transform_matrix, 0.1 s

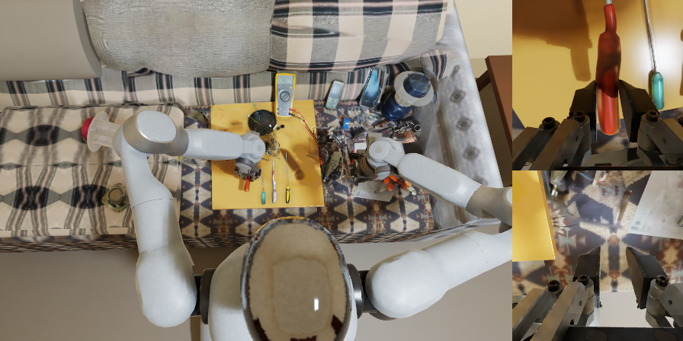R 365 -323 131, 2 -1 -100, -6 -100 0, 24. L 398 68 74, -3 1 -100, -24 -97 0, 21. Camera 17 45 1333, 32 -1 -95, -3 -100 0
right matrix: 0.998 -0.056 0.022 0.365 -0.056 -0.998 -0.005 -0.323 0.022 0.004 -1.000 0.131; gripper: 0.024
left matrix: 0.971 -0.236 -0.033 0.398 -0.236 -0.972 0.013 0.068 -0.035 -0.005 -0.999 0.074; gripper: 0.021

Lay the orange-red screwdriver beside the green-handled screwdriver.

right matrix: 0.998 -0.055 0.022 0.365 -0.055 -0.998 -0.006 -0.323 0.022 0.004 -1.000 0.131
left matrix: 0.998 -0.040 -0.042 0.371 -0.039 -0.999 0.006 0.062 -0.043 -0.005 -0.999 0.057; gripper: 0.000
